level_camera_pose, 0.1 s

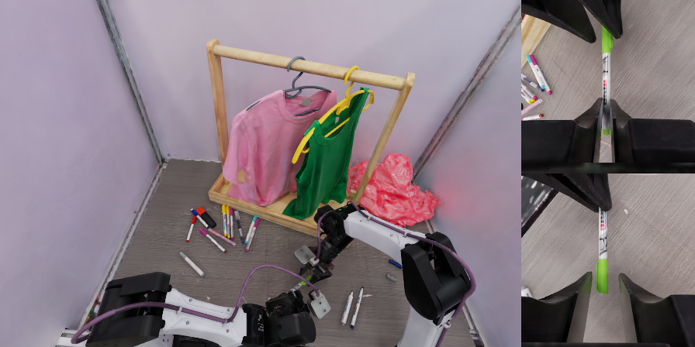R 147 784 307, -63 64 -44, -56 1 83, 32. L 82 783 251, 44 56 70, 48 51 -71, 9. Camera 864, 1 73 69, 100 -1 0
R537696327437564456444501583032 L520696313544556570548551429009

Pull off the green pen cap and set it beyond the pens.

R536696325438564455442501581000 L520696313544556570548551429000
